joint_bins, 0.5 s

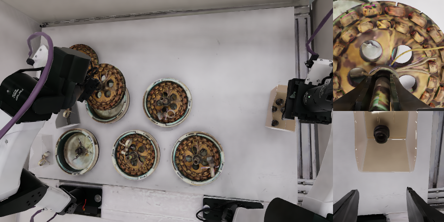R joints -25 117 106 -77 -1 -16, 327 -455 128, 2 0 -100, -15 -99 -1, 45. L joints -30 123 132 -84 -34 -75, 421 137 206, 46 37 -80, 73 -67 11, 13. Camera 292 -197 698, 9 19 -98, 2 -98 -19

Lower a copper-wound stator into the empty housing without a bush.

128 128 128 128 128 128 131 135 128 123 129 141 128 0
